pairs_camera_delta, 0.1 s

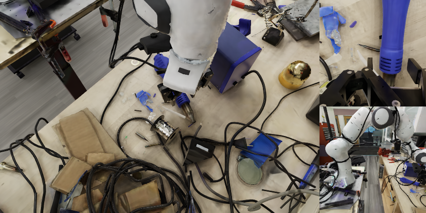R 62 -25 593, -1 44 90, 91 -37 19, 57. Camera 555, 0 -45 -89

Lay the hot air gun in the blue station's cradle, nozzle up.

position x=+3 y=+6 z=+5 rotation rx=-0.4 ry=+0.4 rz=+0.0 grip=+1
